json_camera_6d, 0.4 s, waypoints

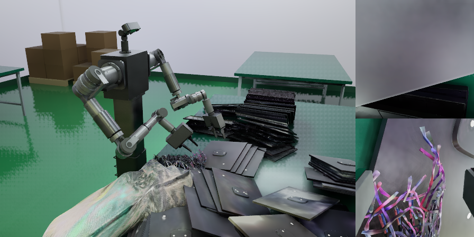R 93 176 1904, 73 63 26, 68 -67 -29, 46. L 273 115 2032, 37 89 25, -50 -4 87, 80. Camera 905, 0 -94 -34
{"right": {"position": [0.093, 0.176, 1.904], "rotation": [0.011, -0.390, 0.921, 0.683, -0.669, -0.292], "gripper": 0.046}, "left": {"position": [0.273, 0.115, 2.032], "rotation": [-0.781, 0.451, -0.432, -0.499, -0.037, 0.866], "gripper": 0.080}}

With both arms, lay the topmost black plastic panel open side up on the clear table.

{"right": {"position": [0.094, 0.175, 1.904], "rotation": [0.015, -0.392, 0.920, 0.682, -0.668, -0.296], "gripper": 0.044}, "left": {"position": [0.256, 0.144, 1.980], "rotation": [-0.894, 0.445, 0.048, -0.038, -0.183, 0.982], "gripper": 0.080}}
